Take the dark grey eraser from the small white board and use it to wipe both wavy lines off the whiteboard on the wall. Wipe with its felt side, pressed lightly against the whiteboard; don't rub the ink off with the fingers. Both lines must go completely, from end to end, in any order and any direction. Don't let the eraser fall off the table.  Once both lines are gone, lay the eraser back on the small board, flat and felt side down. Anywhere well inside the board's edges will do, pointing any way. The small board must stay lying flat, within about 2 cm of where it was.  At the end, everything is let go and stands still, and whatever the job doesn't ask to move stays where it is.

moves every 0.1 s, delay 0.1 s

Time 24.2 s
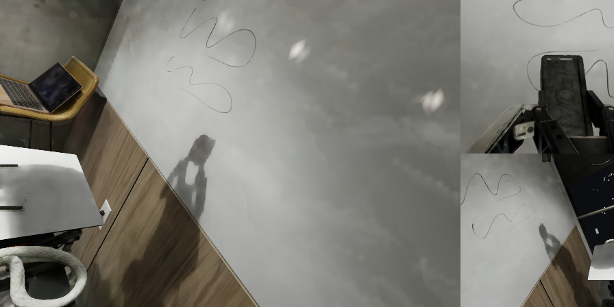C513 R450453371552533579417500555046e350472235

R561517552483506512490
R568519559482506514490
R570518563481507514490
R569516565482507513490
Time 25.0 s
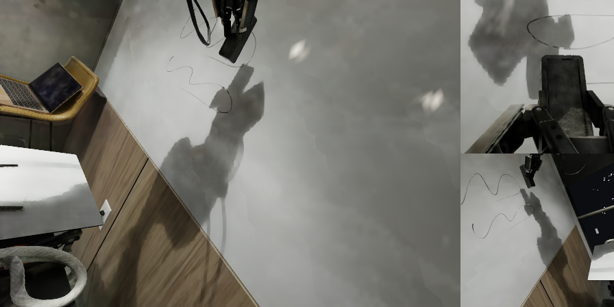C513 R482464402546564561421499561046e375442273

R527498527495504503490
R516496516496504502490
R510495509497504501490
R507495506498504501490
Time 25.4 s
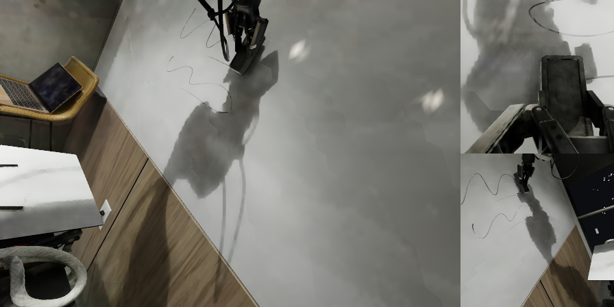C513 R491465411545567559421499561046e385439285

R505496505498504501490
R505497504498504501490
R506498505498503501490
R506499505498503500490
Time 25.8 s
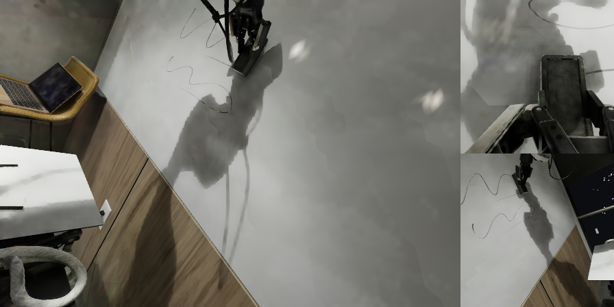C513 R493464413545568559421499562046e387439287

R507499506498503500490
R507499506498503500490
R507499506498503500490
R507499506499503499490
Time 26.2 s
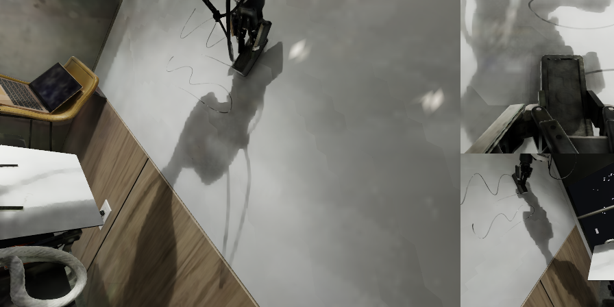C513 R493464413544568558421499562046e387439288

R507499506499503499490
R507499506499503499490
R507499506499503499490
R507499506499503499490
R507499506499503499490
R502499509499503499490
R496499512499503499490
R486499518499503499490
R476499524499503499490
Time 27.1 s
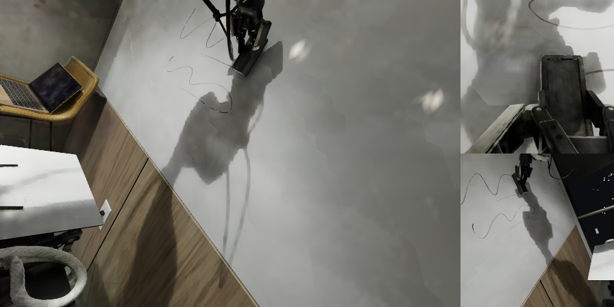C513 R493464414545569557422499562046e387439288

R468499529
R465498529
R467498527
R470498525500503500490
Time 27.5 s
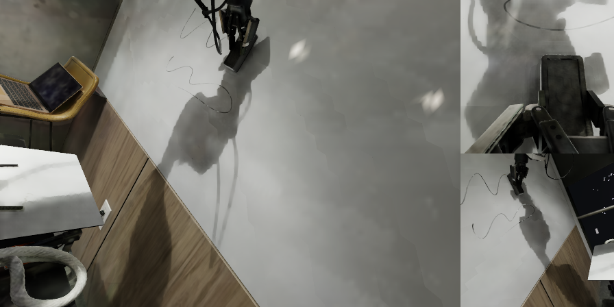C513 R483465421544569557421499562046e386439289

R472498523500504500490
R473499523500504500490
R473499523499504499490
R472500523499503499490
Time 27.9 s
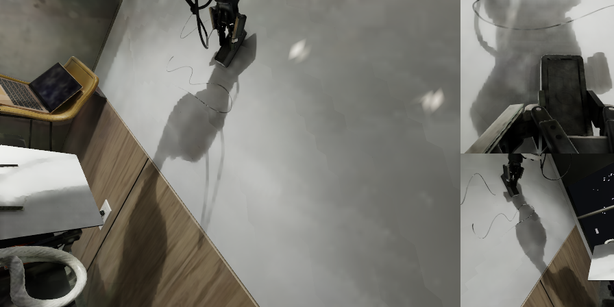C513 R474465429544569558421499562046e385439291

R472500524499503499490
R473500525499504500490
R474498525499504500490
R474497526499504500490
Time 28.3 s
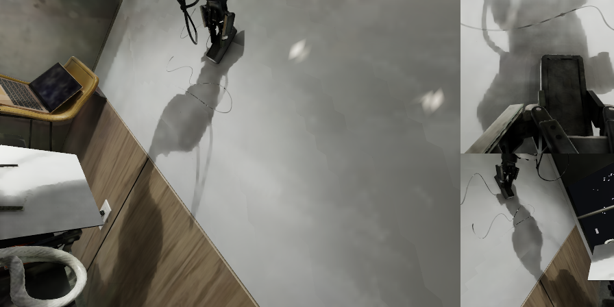C513 R465466436544569558421499561046e385439293

R473495526500504500490
R473493527500504499490
R472490527500503499490
R472488527500503499490
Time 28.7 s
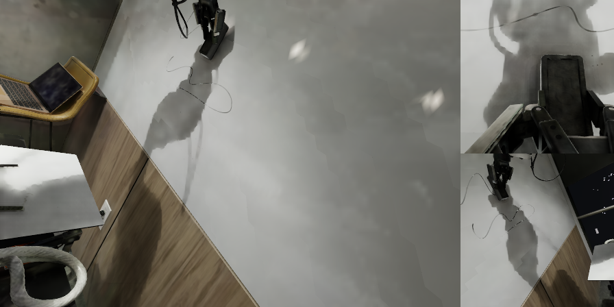C513 R457465443544569557421499562046e386440296

R473487528500504500490
R473487527500504500490
R473487528500504500490
R473488528500504499490
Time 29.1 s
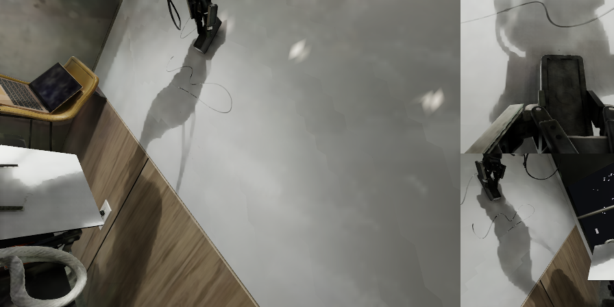C513 R448463451544569557421499561046e388440301

R473490528501504499490
R473492528501504499490
R473494528501504499490
R473495528501504499490
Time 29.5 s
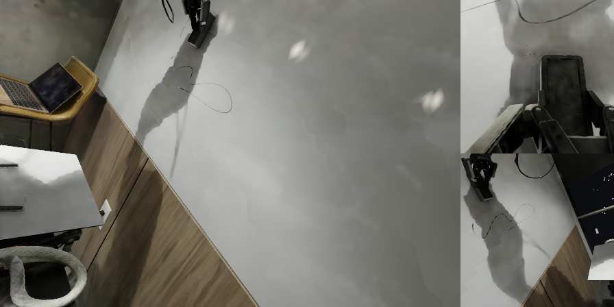C513 R439462458544570557421500561046e390441306

R474496529501504499490
R474496529501504499490
R474496529501504500490
R473495530502503500490
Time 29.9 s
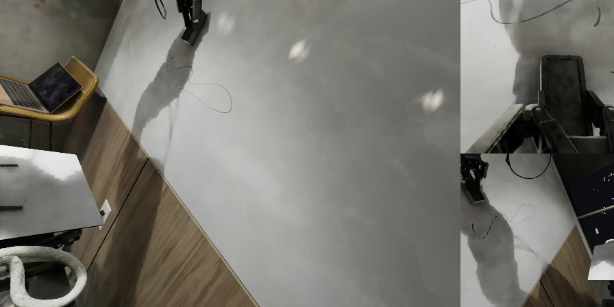C513 R430462466544570556421500562046e392443312

R473494530502503499490
R473493530502504499490
R473493530502504499490
R475492529502504499490
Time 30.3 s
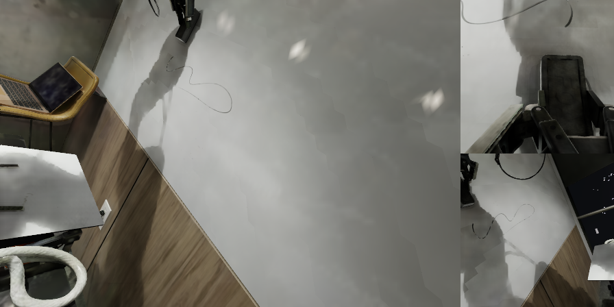C513 R421463473544570556421500561046e394446319

R483492523502504499490
R487491521502504499490
R490491518503504499490
R491490518503504499490
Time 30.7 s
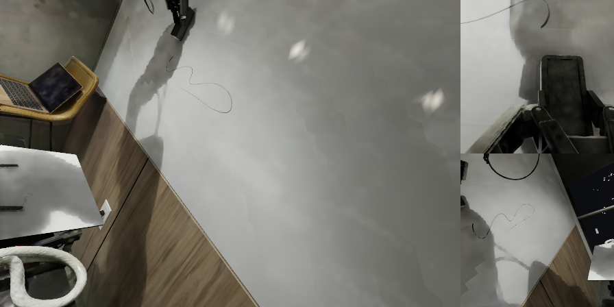C513 R414463479544571555421501561046e394449326

R492490517504504499490
R494491516504504499490
R495491514504504499490
R496491513504504499490
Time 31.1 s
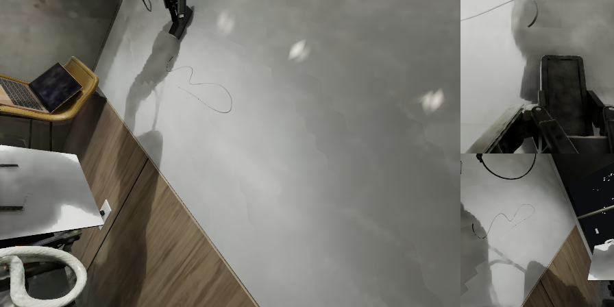C513 R411463482543571555421501561046e394451331

R496491513504504498490
R496491513504504498490
R498492511504504498490
R501492509504504498490
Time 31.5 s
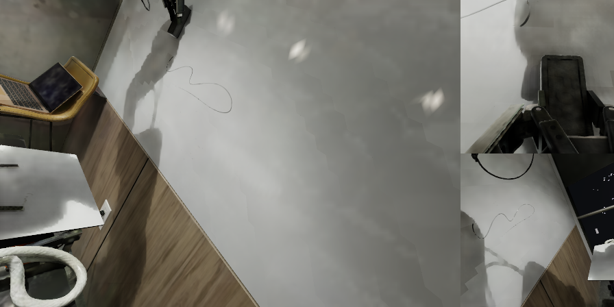C513 R408463484543571555421501561046e393453333

R502492505503504498490
R502492503503504498490
R500500500500500500490
hold
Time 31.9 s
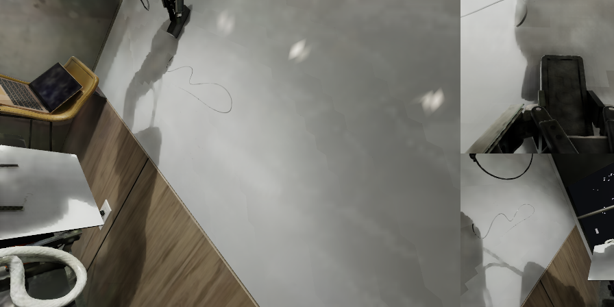C513 R407463484543571555421501561046e393454334

hold
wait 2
R501498499
R501498499
R501498499
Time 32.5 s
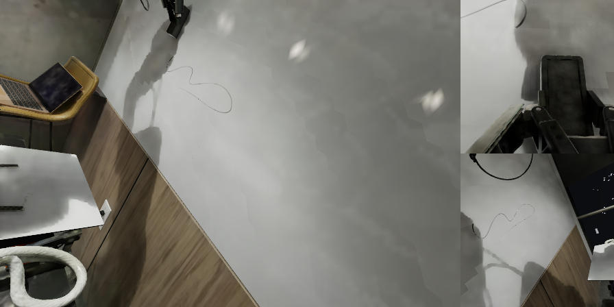C513 R407463484543572555421500561046e393454334

R501498499
R501498499
R501498499
R501498499
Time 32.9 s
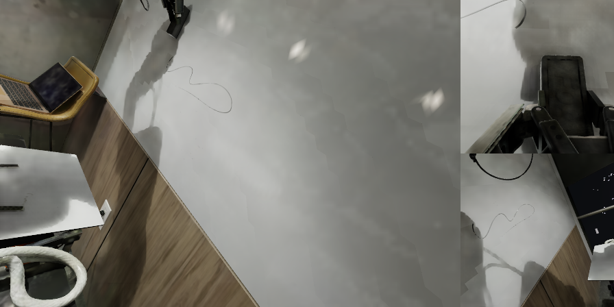C513 R407463484543572555421500561046e393454334

R501498499
R501498499
R501498499
R501498499
R501498499
R501498499
R501498499
R501498499
R501498499
R501498499
R496499494
R492499488
R486504468
R480509449
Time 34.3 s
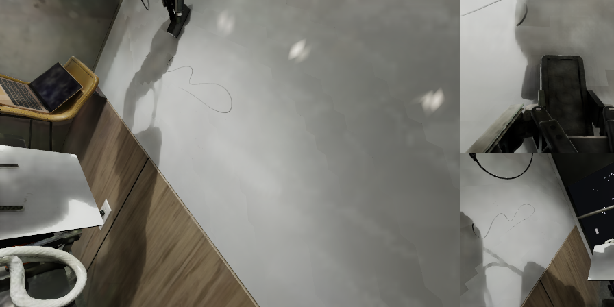C513 R407462484543571555421501561046e393452332

R500521434
R523531424500503502490
R548540421500504502490
R563544421500504501490
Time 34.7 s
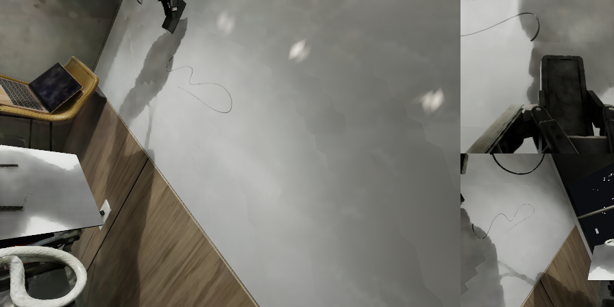C513 R408464471543570557420501560046e390445317

R567545423500503502490
R564543425
R561540427
R558537429502501502490
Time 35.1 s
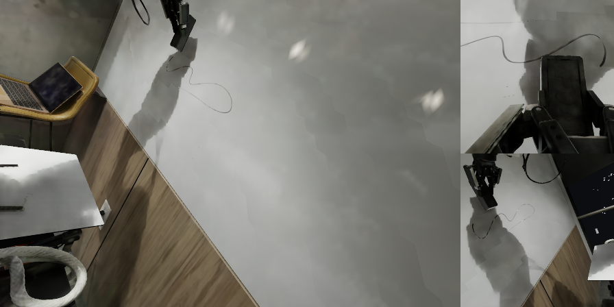C513 R430476453546570554422503562046e385440299

R556535432503500502490
R555535434503500502490
R555534436503500503490
R556533438503500503490
